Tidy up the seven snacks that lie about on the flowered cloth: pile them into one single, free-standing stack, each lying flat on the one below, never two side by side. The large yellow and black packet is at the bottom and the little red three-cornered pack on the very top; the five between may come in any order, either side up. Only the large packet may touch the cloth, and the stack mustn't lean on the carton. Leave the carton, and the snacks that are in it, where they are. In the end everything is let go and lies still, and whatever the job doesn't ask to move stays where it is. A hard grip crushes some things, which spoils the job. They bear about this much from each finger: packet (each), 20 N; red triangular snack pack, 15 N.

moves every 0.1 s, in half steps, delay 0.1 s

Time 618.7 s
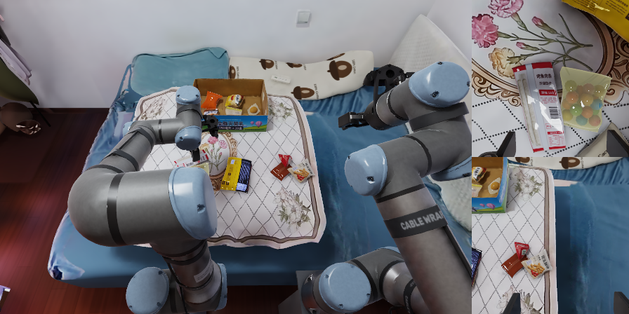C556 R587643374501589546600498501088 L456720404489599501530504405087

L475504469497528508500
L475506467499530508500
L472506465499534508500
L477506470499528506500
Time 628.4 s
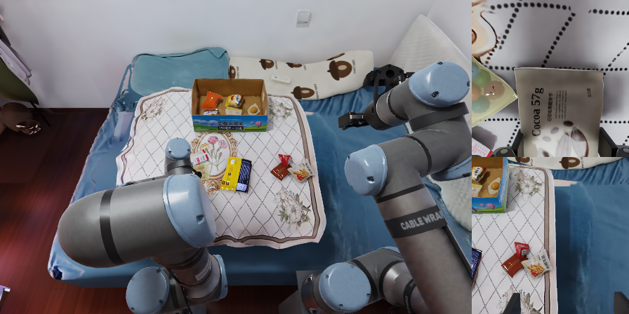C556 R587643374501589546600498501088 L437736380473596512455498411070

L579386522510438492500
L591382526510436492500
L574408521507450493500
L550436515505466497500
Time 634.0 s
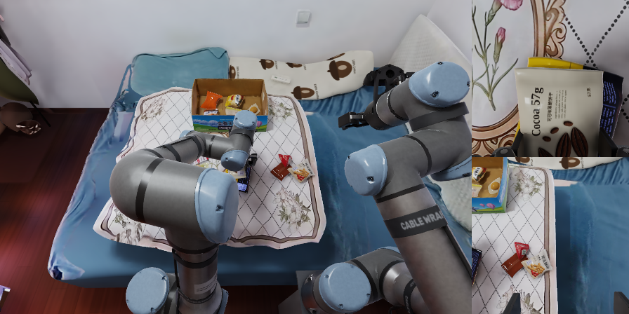C556 R587643374501589546600498501088 L501738396490600502600510502070

L498512500
L498508498500500500518
L498504498500500500518
L498498498500500500518
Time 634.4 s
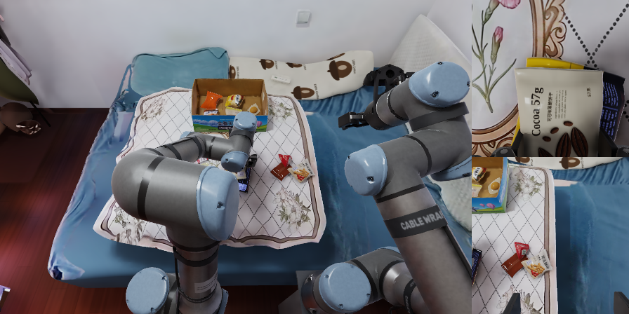C556 R587643374501589546600498501088 L501739396490600502600510502070

L498490498498500500518
L496470499500500500510
L496448499
L489418502
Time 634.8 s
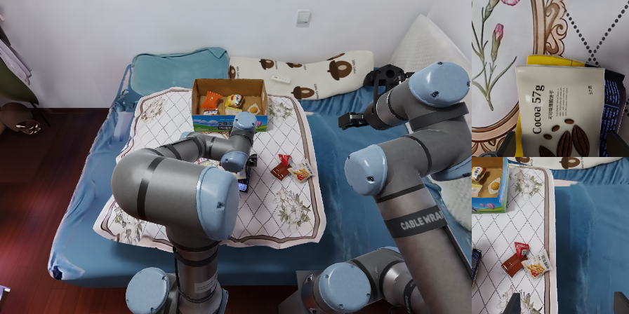C556 R587643374501589546600498501088 L501739396490600501599510502087

L481396503
L463384502
L449380501
L455408500
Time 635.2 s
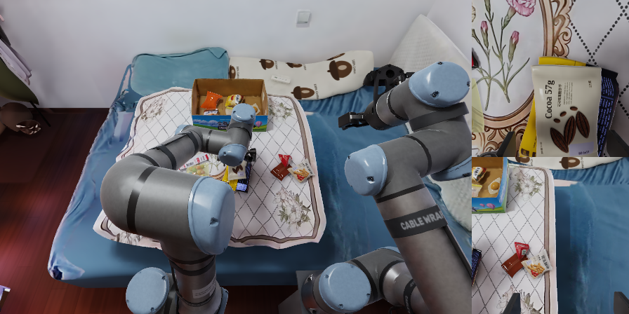C556 R587643374501589546600498501088 L498727396490600501600510502087

L465436500
L480462501
L489478502
L494486501
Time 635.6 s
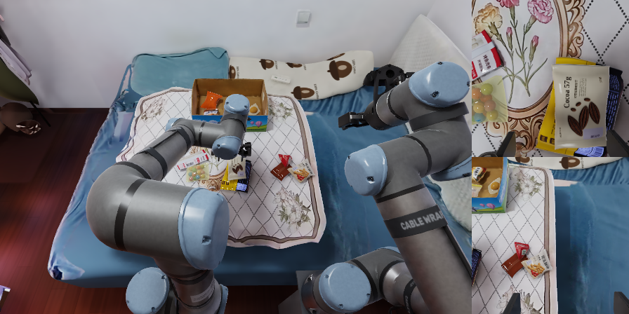C556 R587643374501589546600498501088 L494720396490600501600510502087

L498492502
L500496502
hold
hold
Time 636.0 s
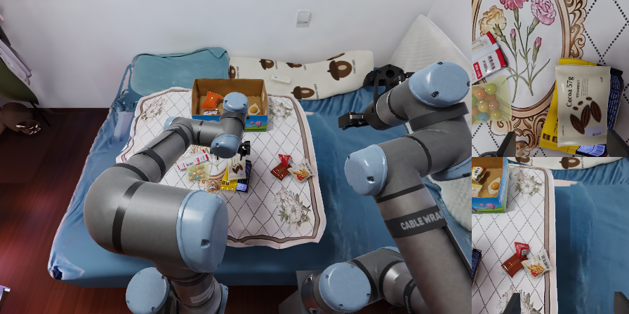C556 R587643374501589546600498501088 L493718396490600502600510502087

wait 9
L496500499
L489502502498506500500
L479504506498512502500
L463506514498522502500
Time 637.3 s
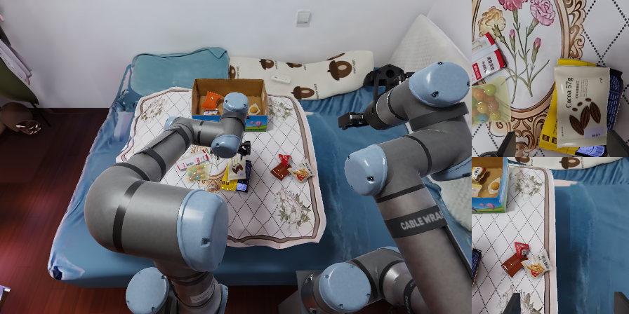C556 R587643374501589546600498501088 L493719396490600502600510502087

L450508520497530504500
L435512523497538506500
L422514527497544508500
L410516529495552507500
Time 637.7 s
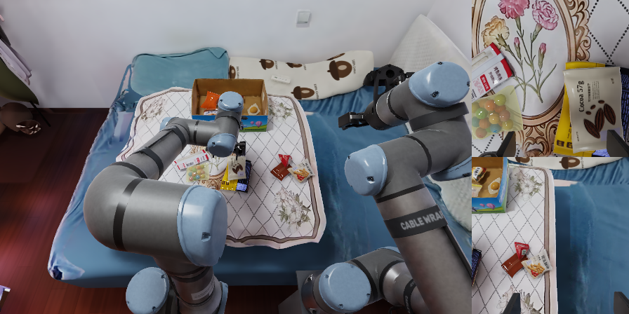C556 R587643374501589546600498501088 L488720398489599502599511490087

L400518529494556509500
L389518529492562509500
L383520528490564510500
L380520526490566510500
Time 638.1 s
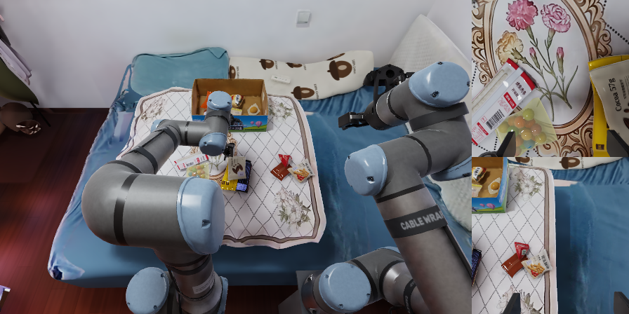C556 R587643374501589546600498501088 L477722402486599502594514468087

L377520521488566510500
L377518517488566510500
L380518514486564510500
L385516510486562510500
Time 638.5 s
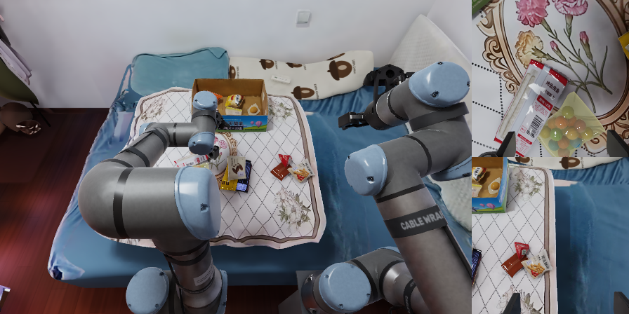C556 R587643374501589546600498501088 L462724405483598502581515443087

L389516507486560510500
L398514505486554510500
L408514502486548508500
L423512501489542506500
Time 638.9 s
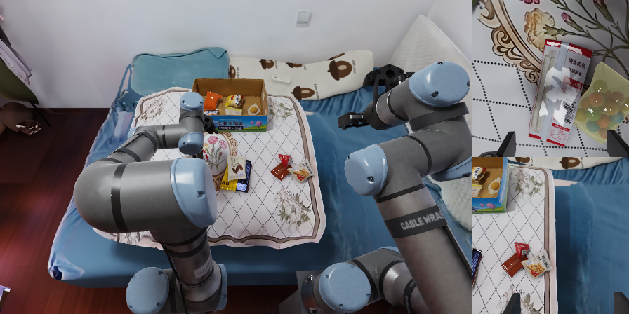C556 R587643374501589546600498501088 L449726406479598501563514424087

L437510499491534507500
L454506498493524505500
L470504499495516503500
L482502499498508502500
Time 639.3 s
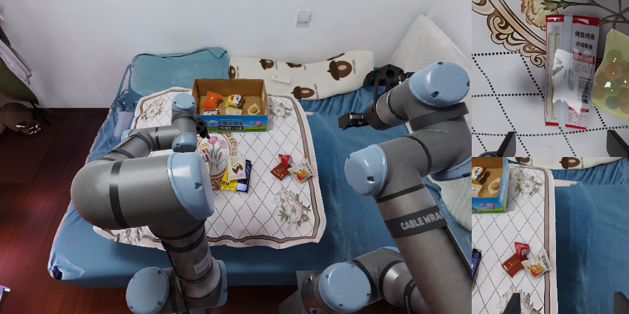C556 R587643374501589546600498501088 L441727406477597501551513415087

L490502498
L494502499
hold
hold
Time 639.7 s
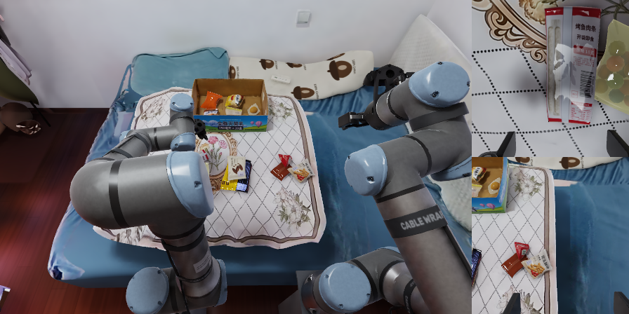C556 R587643374501589546600498501088 L439727406477597501548512413087

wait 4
L500510500
L498522500
L496534499
L494542499
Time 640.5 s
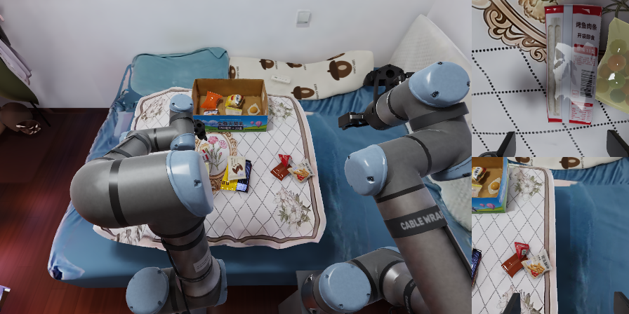C556 R587643374501589546600498501088 L439728406476597501548512413087

L494540499
L494542499
L494542499
L494544499
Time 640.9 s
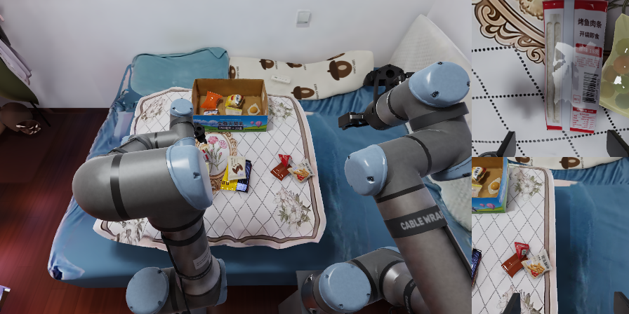C556 R587643374501589546600498501088 L438733406476597501549512413087

L494540499
L494538499
L496536499
L496530499
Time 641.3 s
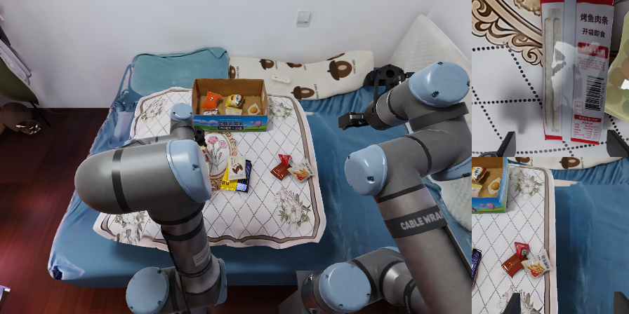C556 R587643374501589546600498501088 L438738406476597501549512413087

L498524500
L497516508
L495508515500504500500
L493504527498514500500
